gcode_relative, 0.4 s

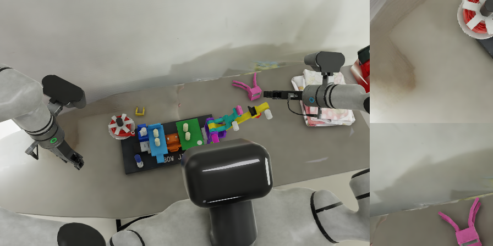R 394 -264 94, 59 37 -72, 9 -91 -40, 19. L 279 304 133, 0 0 -100, -64 -77 0, 33. Camera -61 85 870, 47 -9 -88, -20 -98 0

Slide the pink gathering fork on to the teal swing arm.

T1 G91 G1 X8.3 Y3.3 Z-14.1 A-5.1 B5.8 C2.8 S18.4
T2 G91 G1 X0.0 Y0.0 Z0.0 A0.0 B0.0 C0.0 S33.6
